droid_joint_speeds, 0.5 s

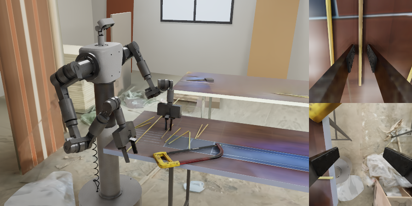R joints 121 -70 -82 -115 22 130 1, 400 -438 59, 27 -1 -96, -1 -100 1, 94. L joints -122 -102 148 -88 -27 106 25, 457 59 14, 0 -14 -99, -100 3 0, 26. Camera 984 -1680 867, -32 88 -34, 94 34 0

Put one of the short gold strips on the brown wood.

[0.00, 0.00, 0.00, 0.00, 0.00, 0.00, 0.00, 0.01, -0.01, -0.01, -0.01, -0.02, -0.01, 0.03, -0.01, 1.00]
